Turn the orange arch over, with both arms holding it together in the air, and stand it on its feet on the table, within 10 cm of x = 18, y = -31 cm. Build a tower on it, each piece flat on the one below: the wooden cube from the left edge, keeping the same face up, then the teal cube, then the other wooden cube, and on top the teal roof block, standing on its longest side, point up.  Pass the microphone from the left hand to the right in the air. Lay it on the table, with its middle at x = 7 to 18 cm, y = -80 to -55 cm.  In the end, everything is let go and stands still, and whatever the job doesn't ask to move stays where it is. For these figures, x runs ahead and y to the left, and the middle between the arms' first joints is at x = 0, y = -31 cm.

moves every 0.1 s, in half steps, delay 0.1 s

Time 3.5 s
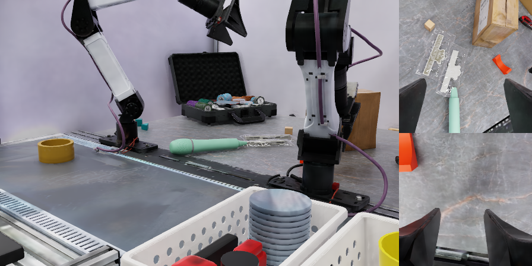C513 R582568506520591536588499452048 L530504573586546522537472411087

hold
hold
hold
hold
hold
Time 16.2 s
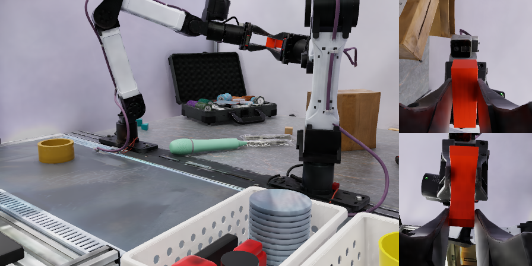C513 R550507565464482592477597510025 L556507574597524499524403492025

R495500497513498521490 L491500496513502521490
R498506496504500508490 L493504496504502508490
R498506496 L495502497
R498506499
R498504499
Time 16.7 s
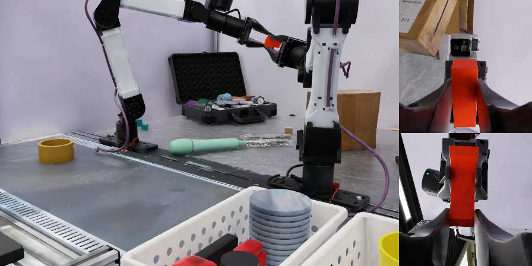C513 R549507564465475590469594514025 L556507573595532500532406488025

hold
hold
L498496499
L498496499
L498496499
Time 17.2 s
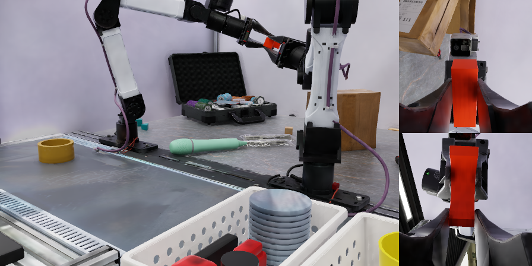C513 R549507564465474590469594515025 L555508573595532500532406487025

hold
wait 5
R502502501500500500525
R502500501500500500525 L499496497
R500500500500500500524 L499496497
L501494503
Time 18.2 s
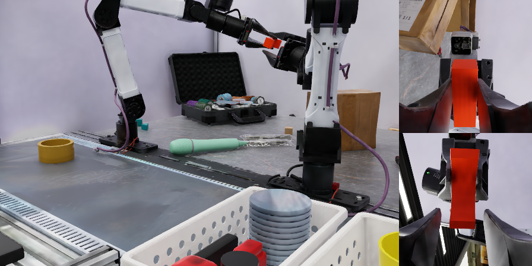C513 R549507564465474590469594515049 L555508572594533498532406486025

R511508473 L487490505
R521518447 L472486505
R528524423 L460484502
R525502430 L463492504
R526500455497494486500 L478520497504502508490
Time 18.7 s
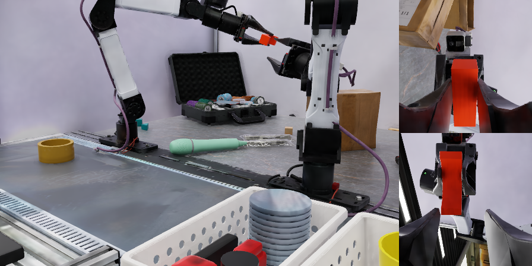C513 R554513556468476592470594514049 L550502572595530498529406485025

R527494477489492473500 L491560484511506519490
R538502487480492462500 L501594474518510531490
R539504492474492456500 L503606471520510535490
R537514496469490453500 L504612469523510537490
R535530495464490454500 L504612476525508538490
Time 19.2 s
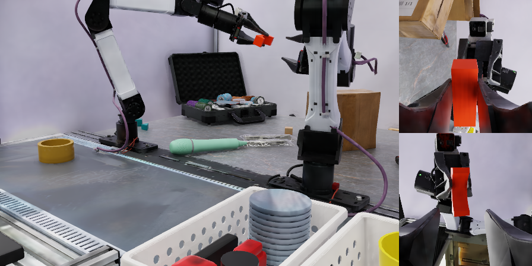C513 R562511554464489593490599509049 L548508566592537493535410474025

R536538493460492456500 L502610479527508538490
R537538489460492456500 L502608479529508536490
R537536484463492455500 L502602479530506535490
R537534481463492455500 L502596479529506532490
R538540480461492457500 L502594479529506532490
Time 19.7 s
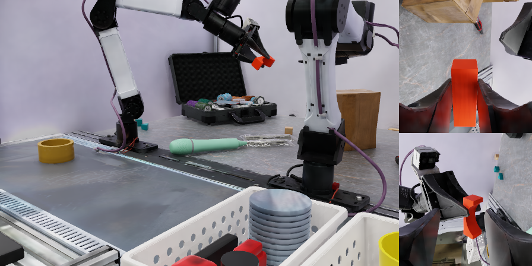C513 R572513554465516592520597491049 L548523558584554492546422457025

R539546478459494458500 L501592481529506532490
R542544478460496456500 L501590481531506533490
R543540476463496455500 L501586481532506531490
R546536475463498455500 L500586483532506531490
R547532474463498455500 L498586484532506531490
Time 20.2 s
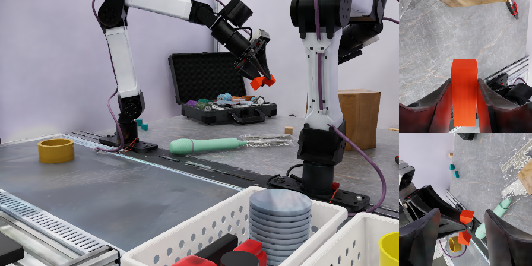C513 R580518554471542586547585474049 L548535551574567493552438441025

R550528473464498454500 L496588485532506531490
R550526473464498454500 L496588485532506531490
R550524473464500454500 L494588484532508531490
R550524473464500454500 L494588484533508530490
R551522474466500453500 L493586486535508531490
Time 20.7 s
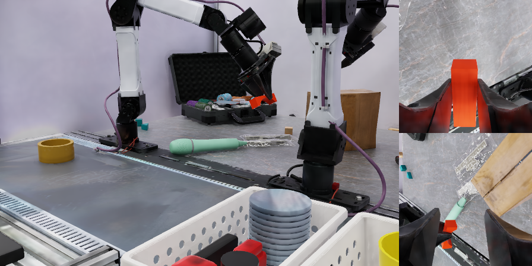C513 R591522552487564576568561460049 L548547544562578498553456428025

R547518476466498453500 L491586484535506531490
R546516478466498453500 L490586486535506531490
R548512479466498453500 L489586488535506531490
R532508481475498466500 L487568501529502525490
R532506481475500469500 L486564503528502523490
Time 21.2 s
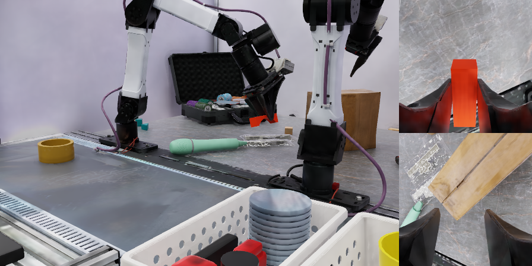C513 R600526550506577564582533453049 L548559537551586504551474418025

R528504483479500471500 L487558505527502521490
R529500486479500471500 L487558501527502521490
R518496488486498478500 L485552504524500518490
R515494488486500481500 L483550508524500518490
R514492490488500485500 L484544513522498517490
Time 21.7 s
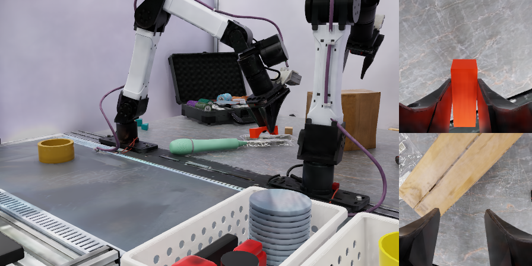C513 R605528549517581556586515451049 L547565534545589509549484414025

R513492492488500485500 L489542512520498516490
R513494492490500486500 L485546512520500516490
R511494491490500486500 L482546512520500516490
R510492492490500486500 L482544512520500516490
R509492494491500489500 L485540512520500513490
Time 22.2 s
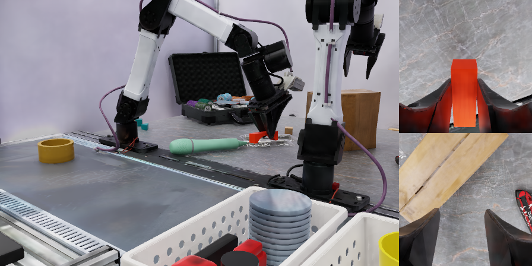C513 R608528548525582552587505451049 L548568532541590512547490413025

R505492496494500491500 L485536514518498512490
R501490496496500495500 L485532519517496511490
R498488496 L485528519515496510490
R495488497 L487526520515496510490
R494488498 L487526520515496510490
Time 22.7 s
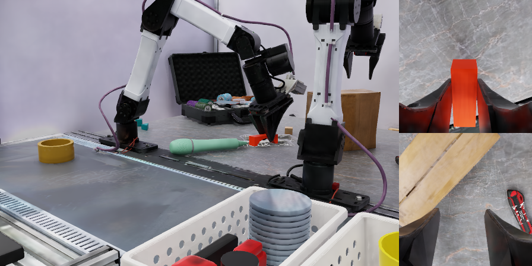C513 R610529548527582550587501451049 L548569531540591513547492412025

R494488498 L487528520515496510490
R495490497 L486526517513496509490
R498496496 L487516513508496506490
R498500496 L493506507
L495502504
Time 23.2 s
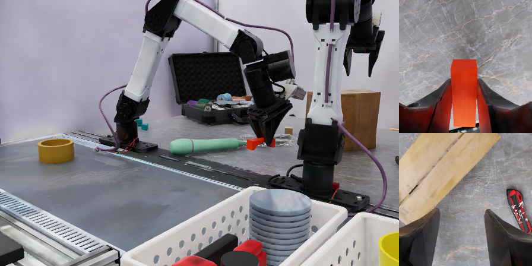C513 R609527548528582550587500451049 L546572534536591520548500412025

L496502502
hold
L496502499
L496502499
L496502499
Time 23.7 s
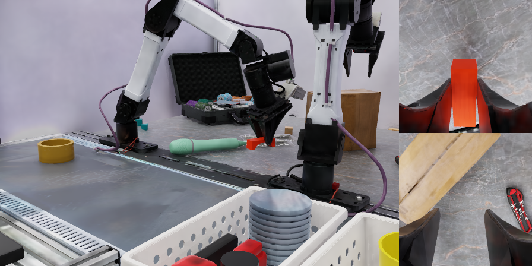C513 R609527547527583549587500451049 L546572534536591520548500412025

L496502499
L496502499
hold
hold
hold
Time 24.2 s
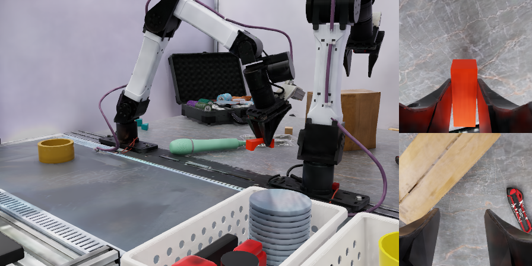C513 R609527547527583549587500451049 L546573534535591520549501413026

hold
L501496498
L501496498
L501496498
L501496498
L502510497
L502520497
L505526496
L506526494
L509526494499502497490
L506530494
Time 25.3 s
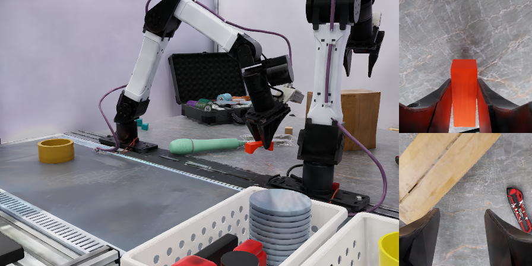C513 R609527547527583549587500451049 L546575534536591520549500413026

L505532496
L505532496
L507528497
L504528498
L504526498
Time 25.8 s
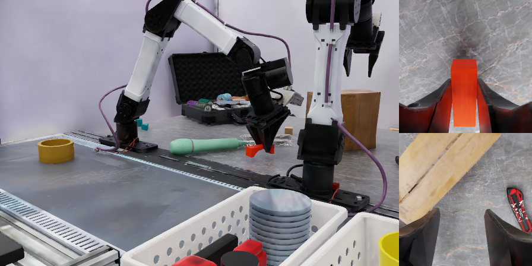C513 R609527547527583549587500451049 L546577534538590519549498413026

L501526498
L500526500
L500524500
L500522500
L500512500
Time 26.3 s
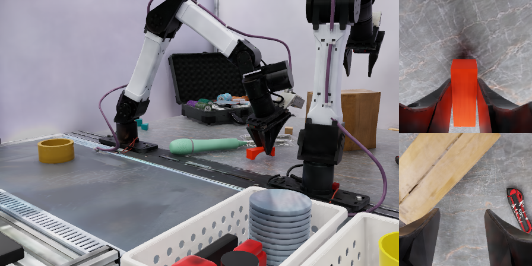C513 R609527548528582549587500451049 L546580534536591520549500413026

hold
hold
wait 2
L500498500498502499526
L500496500498502499526
L500496500500502500524
